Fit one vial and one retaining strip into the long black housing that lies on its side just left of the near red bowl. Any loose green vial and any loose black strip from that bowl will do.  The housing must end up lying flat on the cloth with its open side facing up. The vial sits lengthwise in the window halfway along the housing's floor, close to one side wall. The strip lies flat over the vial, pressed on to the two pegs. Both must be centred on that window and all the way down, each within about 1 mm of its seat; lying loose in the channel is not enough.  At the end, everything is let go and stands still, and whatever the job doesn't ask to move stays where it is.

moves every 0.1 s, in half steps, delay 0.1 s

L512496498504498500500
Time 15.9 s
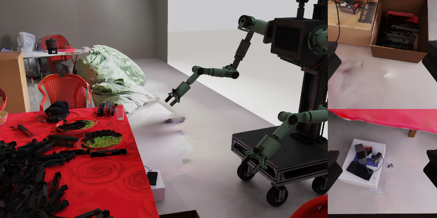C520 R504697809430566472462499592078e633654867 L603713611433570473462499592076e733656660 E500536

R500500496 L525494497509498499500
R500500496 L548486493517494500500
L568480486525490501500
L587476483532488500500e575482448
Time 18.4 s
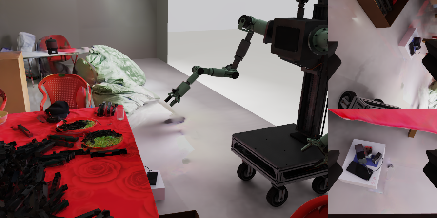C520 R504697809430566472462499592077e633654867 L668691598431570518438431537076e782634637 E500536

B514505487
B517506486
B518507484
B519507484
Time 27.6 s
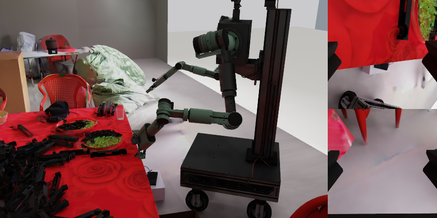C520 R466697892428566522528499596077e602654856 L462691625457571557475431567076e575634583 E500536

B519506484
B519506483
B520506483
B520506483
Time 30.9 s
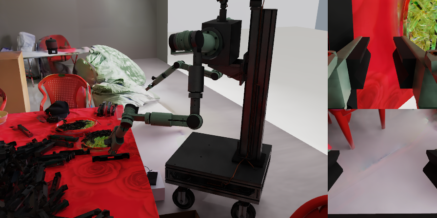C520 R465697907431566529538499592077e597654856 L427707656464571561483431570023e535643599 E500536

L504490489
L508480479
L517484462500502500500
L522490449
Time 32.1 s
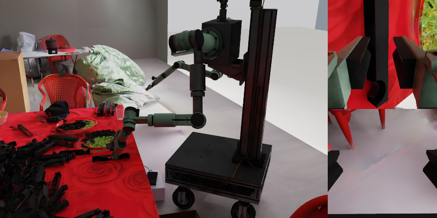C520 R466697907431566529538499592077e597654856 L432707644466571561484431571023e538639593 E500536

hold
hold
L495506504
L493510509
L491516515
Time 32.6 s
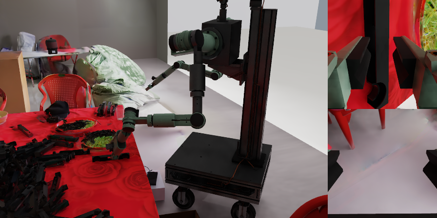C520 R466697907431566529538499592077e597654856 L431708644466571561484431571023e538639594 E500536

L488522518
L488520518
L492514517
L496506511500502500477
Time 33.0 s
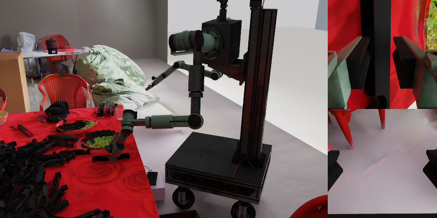C520 R466697907431566529538499592077e597654856 L429712648466571561483431571023e535641596 E500536

L498500505500502500477
L499498503500500500486
L501498502
L499492503
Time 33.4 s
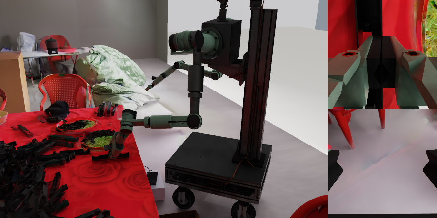C520 R466697907431566529538499592077e597654856 L428712649466571562484431570002e534642597 E500536

L499488503
L500488504
L500488504
L501492502
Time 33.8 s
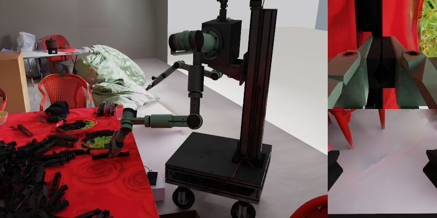C520 R466697907431566529538499592077e597654856 L428710650466571562484431570002e535642597 E500536

hold
hold
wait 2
L497500503492496497500
L494500507484494494500
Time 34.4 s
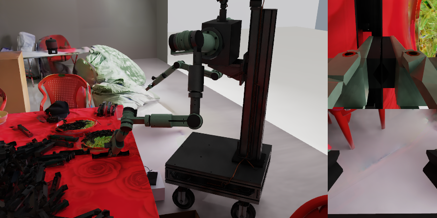C520 R466697907431566529538499592077e597654856 L428709650466572561483432571002e534642597 E500536

L490498513475490491500
L486498517464484487500
L483496520460484487500
L483496522460484487500
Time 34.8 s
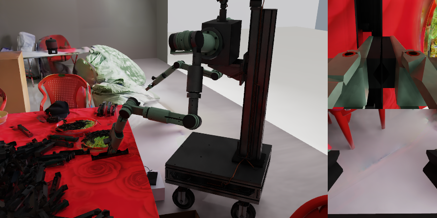C520 R466697907431566529538499592077e597654856 L427710652468586540469450581002e529644601 E500536

L483498520461484486500
L481502521461484486500
L481506521461484486500
L480508524461484486500
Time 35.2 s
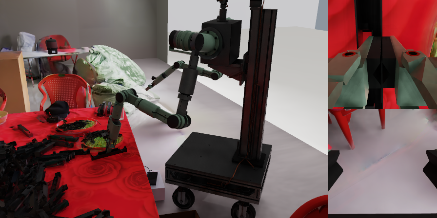C520 R466697907431566529538499592077e597654856 L424710656476597510454480586002e512648614 E500536

L483508520471488488500
L487508514479492492500
L494510507489494496500
L496508506
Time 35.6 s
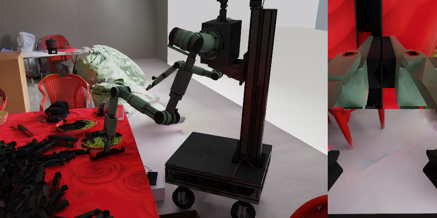C520 R466697908431566530539499592077e597654856 L421713660484598489446501584002e498649628 E500536

L500508500
L500506500
L500502500500502500514
L500500500500502500510
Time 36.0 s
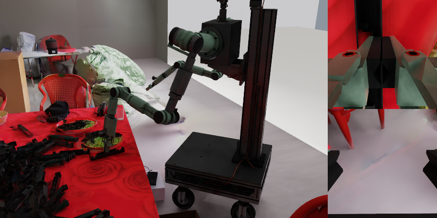C520 R466697908431566530539499592077e598654856 L421714660484598488445501584002e498649629 E500536

L500500500500500500509
hold
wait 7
L500490500
L500478500
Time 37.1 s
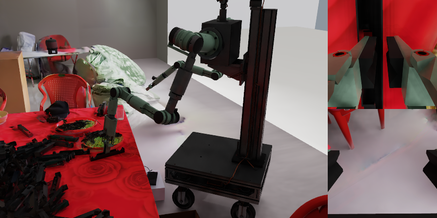C520 R466697908431566530539499592077e598654856 L421714660484598488446501584010e498649629 E500536

L500470500500500500540
L500464500500500500540
L500468511501514506532
L501472523499528513513
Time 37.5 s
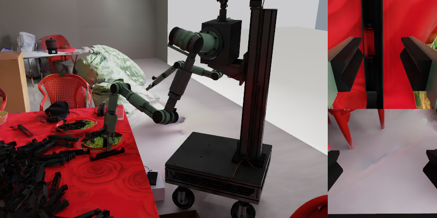C520 R466697908431566530539499592077e598654856 L421708661483598489447500585043e497649628 E500536

L505476537499546522500
L506478550499562529500
L510484552499570533500
L509486557498574536500
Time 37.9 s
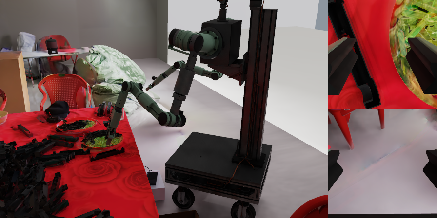C520 R466697908431566530539499592077e598654856 L421702671463593500484494598050e505648619 E500536

L511492552496570532500
L512498547498564531500
L512502547499568533500
L513506551497574534500
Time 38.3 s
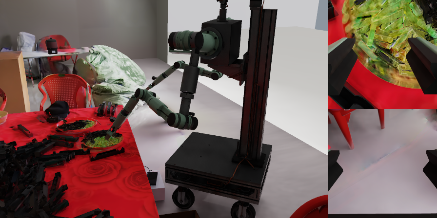C520 R466697908431566530539499592077e598654856 L423700683445580523537498593050e514641601 E500536

L512508549498570531500
L512508549498568531500
L507508541500552524500
L503508532500536515500
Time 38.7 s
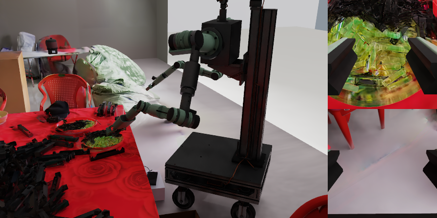C520 R466697908431566530539499592077e598654856 L425701694446567551576513563050e513631587 E500536

L498514525500518509500
L491518519e495516519
L494520516
L492520512
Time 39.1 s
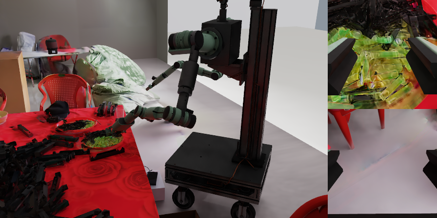C520 R466697908431566530539499592077e597654856 L424704698449565556582518554050e509630587 E500536

L495512504
hold
hold
hold
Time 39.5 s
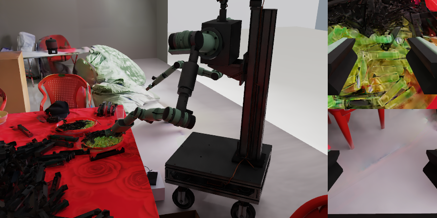C520 R466697908431566530539499592077e598654856 L423706699449565556582518554050e509631589 E500536

L500508504
L498514505
L496516506
L496514506
L496512506
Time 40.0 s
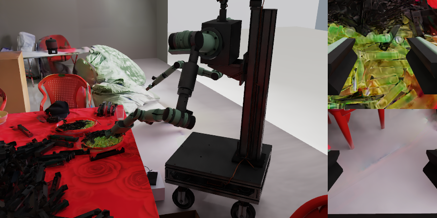C520 R466697908431566530539499592077e598654856 L422709700449565556582518554050e509632590 E500536

L495510504
L496508502
L499506503
hold
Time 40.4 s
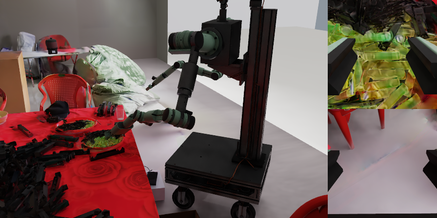C520 R466697908431566530539499592077e598654856 L422711700449565556582518554050e508633592 E500536

hold
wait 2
L500500500500500500495
L500500500500500500495
L500500500500500500495
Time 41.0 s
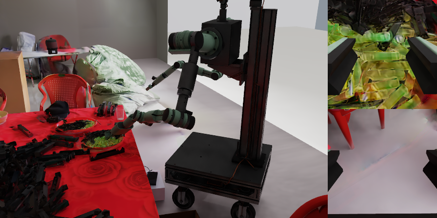C520 R466697908431566530539499592077e598654856 L422711701449565556582518554048e508634592 E500536

L500500500500500500494
L500500500500500500494
L500500500500500500494
L500500500500500500494
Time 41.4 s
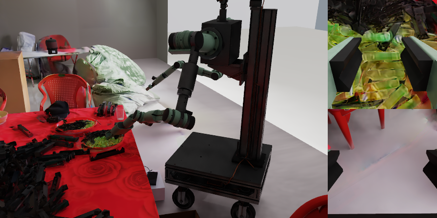C520 R466697908431566530539499592077e597654856 L422711701449565556582518554039e508634592 E500536

L500500500500500500494
L500500500500500500495
L500500500500500500495
L500500500500500500507
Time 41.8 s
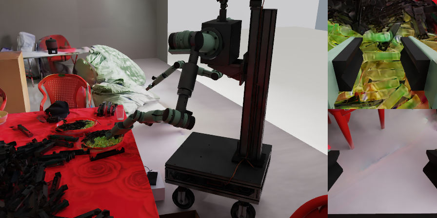C520 R466697908431566530539499592077e597654856 L422711701449565556582518554037e508634592 E500536

hold
hold
hold
L500492500
L500482500
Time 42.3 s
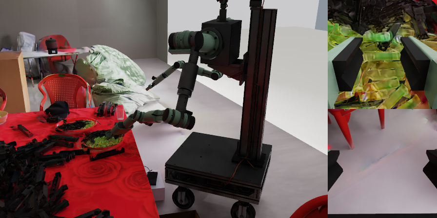C520 R466697908431566530539499592077e597654856 L422711701449565556582518554037e508633592 E500536

L500474500
L499470498
L496470471493498490500
L494470446489498481500
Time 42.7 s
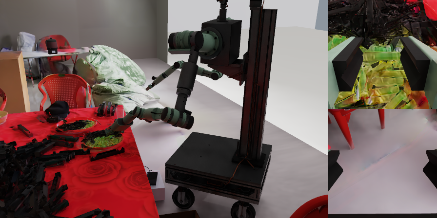C520 R466697908431566530539499592077e597654856 L422705700450566556583517553037e505629589 E500536

L489474418485498476500
L483478401481498471500
L482490397482498473500
L478498398483498477500
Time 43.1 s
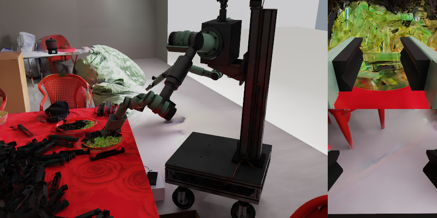C520 R466697907431566530538499592077e597654856 L420701683463580547584507554037e487608579 E500536

L484506413488498481500
L485506426493496488500e474438490
L495516454495498493500e495478493
L505524481
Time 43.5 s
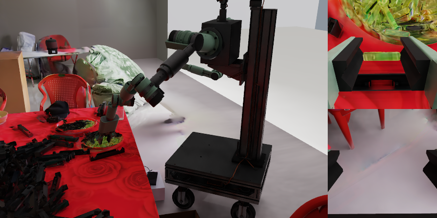C520 R466697908431566530539499592077e597654856 L417702667473587540584502554037e477591575 E500536

L505522491
L507520495
L503512497
L502504499
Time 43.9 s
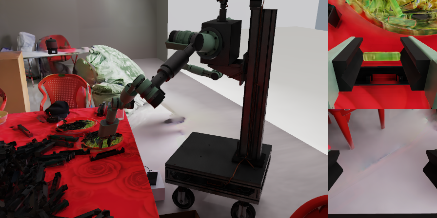C520 R466697908431566530539499592077e597654856 L418706665473588540584501554037e478592575 E500536

hold
hold
L507504491
L514508483
L518512477
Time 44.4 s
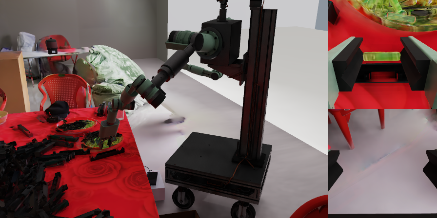C520 R466697908431566530539499592077e597654856 L419708663473588540584501554037e478592575 E500536

L520516476
L513516484
L505514491
L503514497
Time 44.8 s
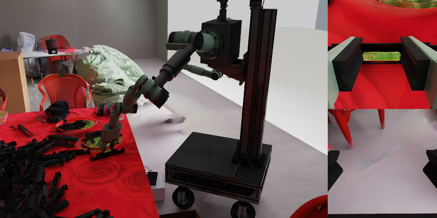C520 R466697908431566530539499592077e597654856 L422710660473588540584501554037e481592573 E500536

L504514498
L502510499
L500508500
L500504500500502500514
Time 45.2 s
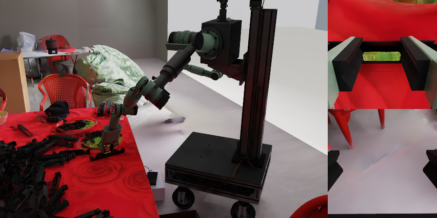C520 R466697908431566530539499592077e597654856 L422713659473588540584501554037e481593573 E500536

L500502500500502500511
L500500500500500500509
hold
hold
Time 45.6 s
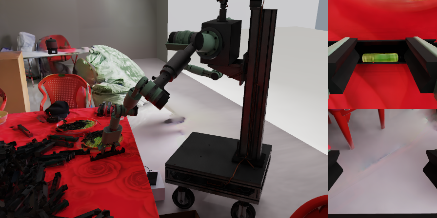C520 R466697908431566530539499592077e597654856 L423713659474588540585501553046e481594574 E500536

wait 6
L500492500
L500484500
L499472498
L499464498
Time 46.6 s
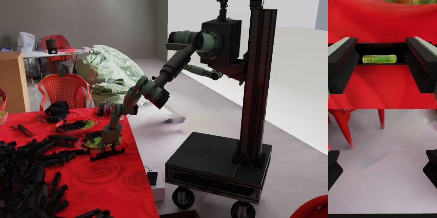C520 R466697908431566530539499592077e597654856 L423711660474588540585501553046e481592573 E500536

L491456515500500500518
L484452529502500499518
L467444560504498498514
L453440583501498497505
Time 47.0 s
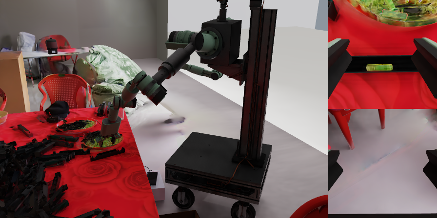C520 R466697907431566529538499592077e597654856 L420702663474588540584500554061e478588574 E500536

L447448595503498497500
L446460597
L449480594504500498500
L451494595504500498500
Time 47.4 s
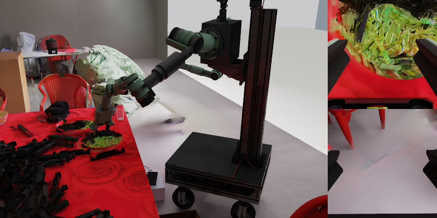C520 R465697907431566529538499592077e597654856 L410692682475588541583497555063e468593583 E500536

L452502592503498497500
L453502594
L462506575503500497500e473542568
L472506557e482534555
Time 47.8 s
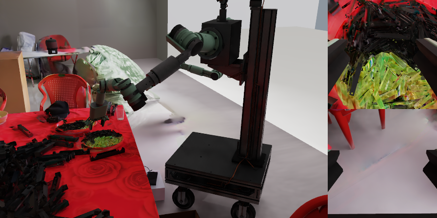C520 R466697907431566529538499592077e597654856 L400693700477587542583495556063e460602598 E500536

L483514536
L486520523
L493520514
L498518510
